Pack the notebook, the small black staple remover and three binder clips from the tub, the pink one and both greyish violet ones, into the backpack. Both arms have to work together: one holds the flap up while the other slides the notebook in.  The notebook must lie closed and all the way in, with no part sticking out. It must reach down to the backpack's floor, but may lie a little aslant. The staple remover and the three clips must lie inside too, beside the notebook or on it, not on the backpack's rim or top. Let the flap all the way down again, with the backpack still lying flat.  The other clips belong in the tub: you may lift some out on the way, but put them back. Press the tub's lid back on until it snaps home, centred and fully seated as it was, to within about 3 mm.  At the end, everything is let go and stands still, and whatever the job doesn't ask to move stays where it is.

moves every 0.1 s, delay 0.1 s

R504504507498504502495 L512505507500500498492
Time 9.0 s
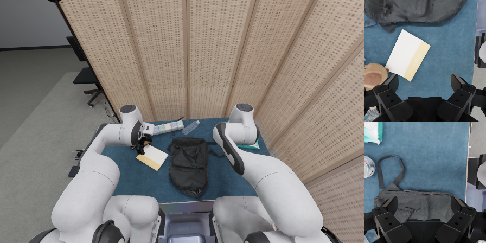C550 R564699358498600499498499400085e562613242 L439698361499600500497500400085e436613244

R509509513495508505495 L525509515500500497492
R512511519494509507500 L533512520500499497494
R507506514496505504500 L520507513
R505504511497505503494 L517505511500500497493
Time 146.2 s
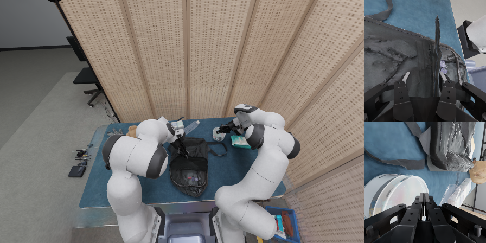C550 R568755425422563498437422498001e596642334 L503743368553575461494458409044e459615305

hold
R500500500
hold
R504496500
R509491501
R512487502
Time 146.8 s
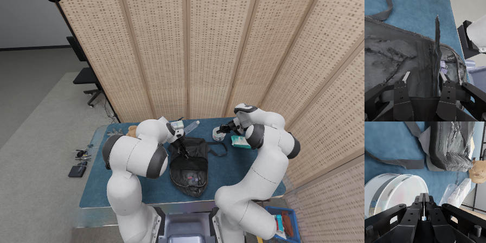C550 R569754426423563498437423498001e596642333 L503743368553575461494458409044e459615305

R511487502
R510489502
R510489502
R507492500
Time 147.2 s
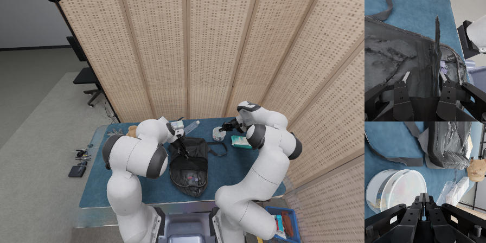C550 R573749427423563498437423498001e596641332 L503743368553575461494458409044e459615305

R502497499
hold
hold
hold
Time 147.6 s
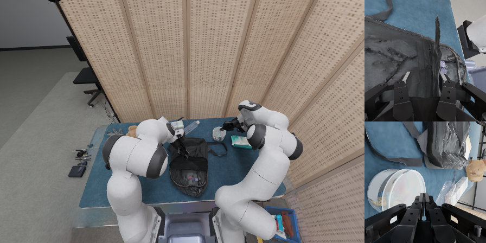C550 R574748427423563498437422498001e597641332 L503743368553575461494458409044e459615305

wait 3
R504501502
R507503503
R509504504
R507504503
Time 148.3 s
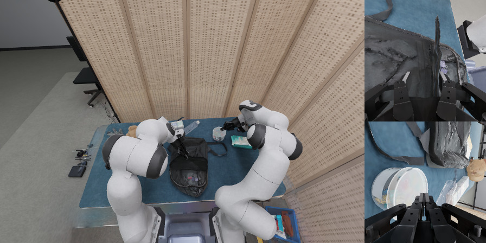C550 R576749428423563498437423498001e597643333 L503743368553575461494458409044e459615305

R507503503
R507502503
R506503503
R504504502
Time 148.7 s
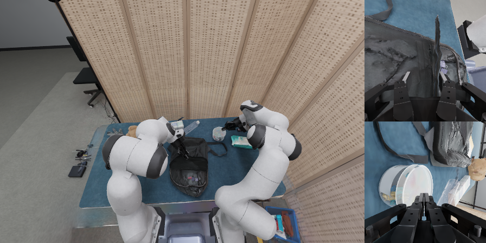C550 R579751429423563498437423498001e599645334 L503743368553575461494458409044e459615305

R501505501
R500504500
R500503500
R501503501
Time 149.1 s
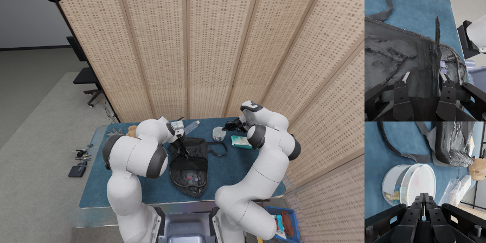C550 R579752429422563497437422498001e599647335 L503743368553575461494458409044e459615305

R501504501
R500504501
R499504500
R500504500
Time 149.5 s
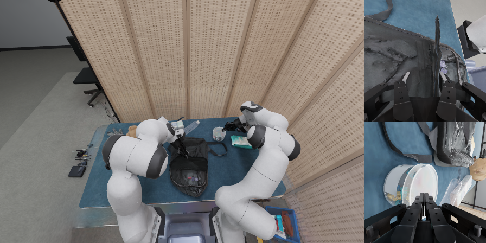C550 R579754429422563497437422498001e599648335 L503743368553575461494458409044e459615305

R500504500
R500504500
R500504501
R500504501
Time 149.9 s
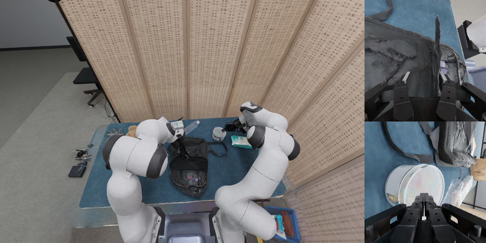C550 R579755429422563497437422498001e600648335 L503743368553575461494458409044e459615305

R500504501
R500506501
R500507501
R500508501
R500509501
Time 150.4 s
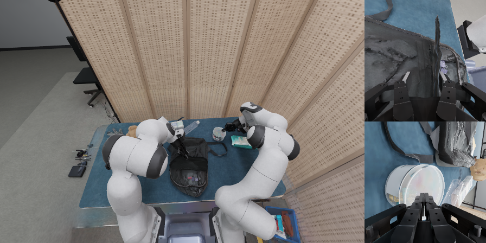C550 R579755429422563497437422498001e600649336 L503743368553575461494458409044e459615305

R500511501
R500512501
R501513501
R501515501
R501516501
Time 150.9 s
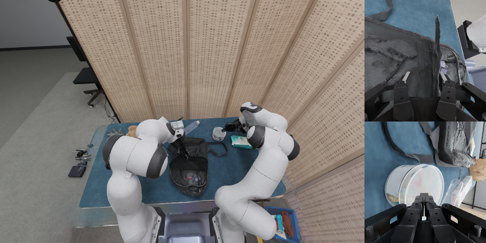C550 R579755429422562497438422498001e600649336 L503743368553575461494458409044e459615305

R501517501
R501517501
R500500500500500500499
R500500500
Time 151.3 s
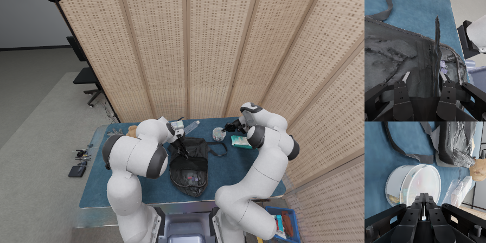C550 R579756429421562497438421498001e600649336 L503743368553575461494458409044e459615305

R500496500
R500496500
R500496500
hold
hold
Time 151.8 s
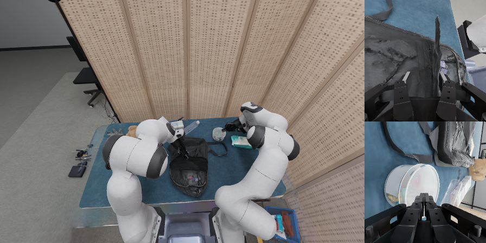C550 R579755429421562497438421498001e600648335 L503743368553575461494458409044e459615305

hold
R501489498
R503478496
R503481497
R500494499
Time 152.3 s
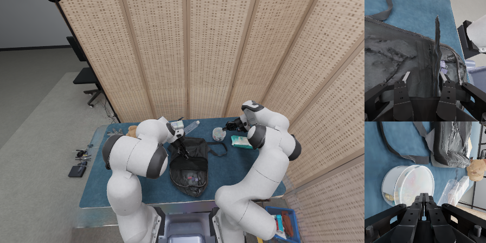C550 R581748428422562497438422498001e600646334 L503743368553575461494458409044e459615305

R498505500
R499503501
R500498502
R500498501
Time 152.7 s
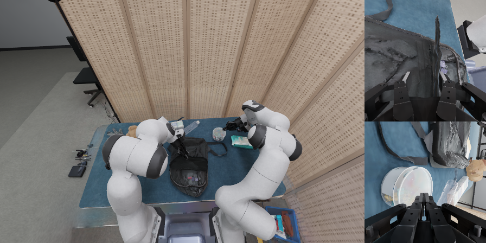C550 R580749428421562497438421498001e599646334 L503743368553575461494458409044e459615305

hold
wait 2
R496499498501498499499e497497500
R485496492503494497499e487488499
R471490483505487493499e473474496
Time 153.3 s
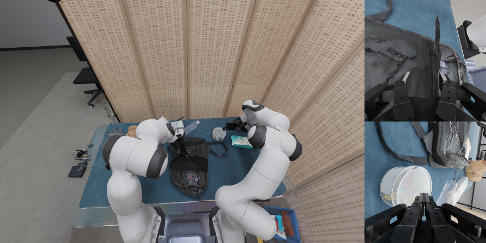C550 R578749427422562495438422494001e596642333 L503743368553575461494458409044e459615305

R460484473507482490499e459462491
R456478465509479489499e450455482
R456476455512477490499e448452471
R457473448514475491499e449453459
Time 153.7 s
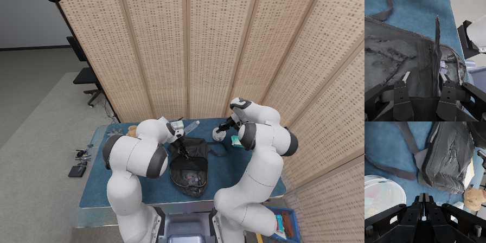C550 R560740413435574482435434462001e580627324 L503743368553575461494458409044e459615305

R457471443515474493499e454456447
R459472440516475496499e462462439
R463476438516476499499e474470435
R467482439515477502499e486478435
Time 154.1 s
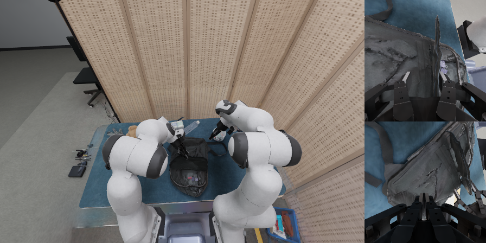C550 R543728387447582477455450426001e566612302 L503743368553575461494458409044e459615305

R471487444513480503499e496486441
R477491453511484504499e503492451
R482495464508487504499e507496463
R491498479504493503499e505499480
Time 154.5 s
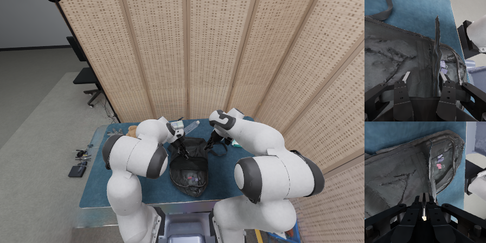C550 R532723366448582477480462410001e565607282 L503743368553575461494458409044e459615305

R498500494e503500495
hold
hold
hold
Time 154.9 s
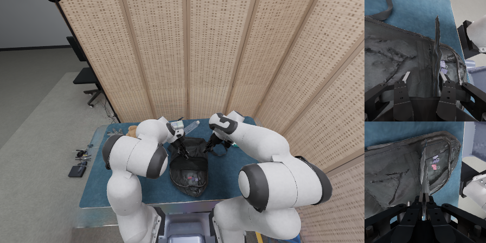C550 R532723365447582476482462409001e566607279 L503743368553575461494458409044e459615305

hold
hold
hold
R493511498500499500539
R486521495501499499539
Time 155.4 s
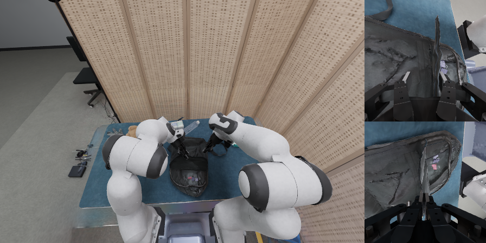C550 R531724365447582476482462409005e565607280 L503743368553575461494458409044e459615305

R483527494501500499535
R486521495501501500526
R492512497500500501517
R493511498500500500508
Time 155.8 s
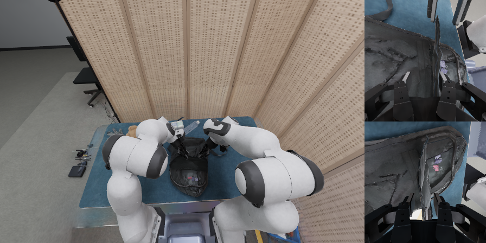C550 R526733362448582477482463409040e564607283 L503743368553575461494458409044e459615305

R493510498
R493509497
R496506498
R497505499
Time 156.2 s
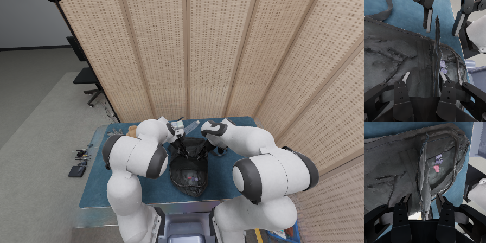C550 R523736361448582477482463409040e563607285 L503743368553575461494458409044e459615305

R496505499
R495506498
R495507498
R496506498
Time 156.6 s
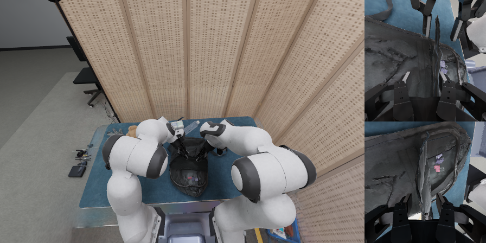C550 R522739361448582477482463409040e562607287 L503743368553575461494458409044e459615305

R498503499500500500460 L500500500500500500532
R499501500500500500460 L500500500500500500532
R500500500500500500464 L500500500500500500529
R500500500500500500474 L500500500500500500519
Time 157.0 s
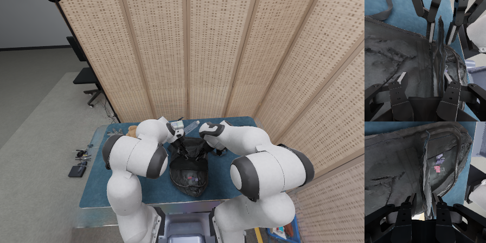C550 R521739360448582477482463409017e562607287 L503743368553575461494458409065e459615305

R500500500500500500483 L500500500500500500510
R500500500500500500493
R500500500500500500494
R500500500500500500494
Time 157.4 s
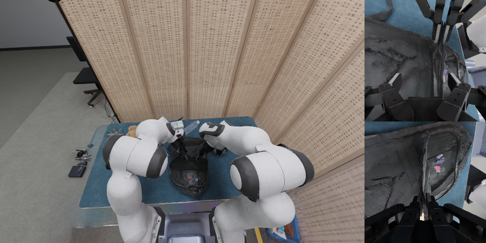C550 R521739360448582477482463409006e562607287 L503743368553575461494458409075e458614305

R500500500500500500494
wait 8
L492488506
L483476511
L473468516500496502500
L469472515500493505500
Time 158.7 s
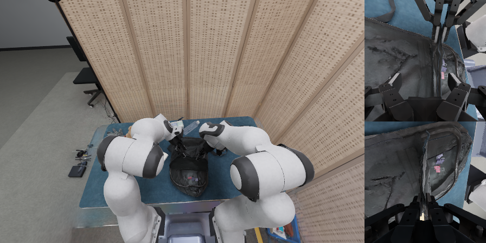C550 R521739360448582477482463409006e562607287 L497735373553576463497458409075e453612303

L471487512501490509500
L473496512502487512500
L474500510503486512505
L475499510502486511505
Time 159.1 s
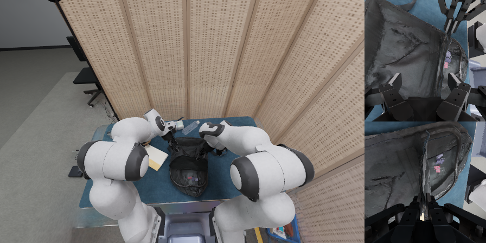C550 R521739360448582477482463409006e562607287 L484732378547585474520461410076e442609298

L474500510502486511506
L473503511502486512500
L474505511502486512500
L473507511502487512500
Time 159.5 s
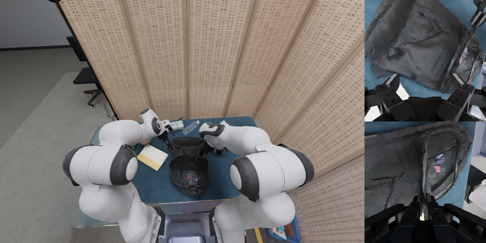C550 R521739360448582477482463409006e562607287 L473733383536592485545469416082e436608295

L472512512502487512500
L472516512503486512500
L473521512503487511500
L475522511502488510500
